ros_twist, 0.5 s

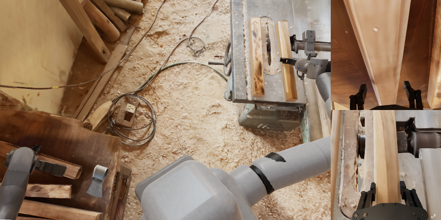R 319 -782 50, 50 -39 -77, -56 -83 5, 45. L 476 451 76, 31 28 -91, -67 74 0, 72. Camera 118 29 1003, 27 -16 -95, -50 -87 0

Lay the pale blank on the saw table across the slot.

right_twist: {linear: {x: 0.000, y: 0.000, z: -0.037}, angular: {x: 0.00, y: 0.00, z: 0.00}}
right_gripper: {position: 0.000}
left_twist: {linear: {x: 0.001, y: -0.001, z: -0.049}, angular: {x: 0.00, y: 0.01, z: 0.01}}
left_gripper: {position: 0.060}
